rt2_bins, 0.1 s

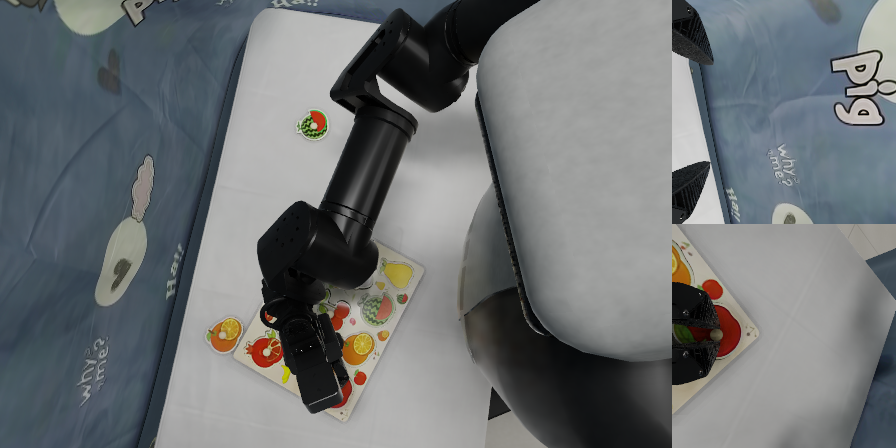R 208 193 26, -31 51 -80, 86 51 0, 11. L 381 339 251, 80 -21 -56, -25 -97 0, 92. Camera 220 79 887, 3 -18 -98, -98 -17 0

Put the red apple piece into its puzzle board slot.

0 128 128 129 128 128 128 255 128 128 128 128 128 128 0
